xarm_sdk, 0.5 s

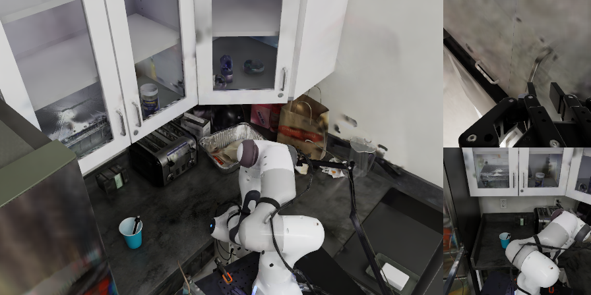R 260 -237 -95, -40 -72 -57, 28 -68 67, 26. Camera -559 563 1519, 63 -40 -66, -53 -85 0
arm.set_servo_cartesian([259.7, -237.1, -95.0, 130.1, 28.2, -7.0])
arm.set_gripper_position(248)

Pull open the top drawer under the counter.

arm.set_servo_cartesian([260.5, -262.9, -128.7, 128.2, 28.9, -7.4])
arm.set_gripper_position(219)
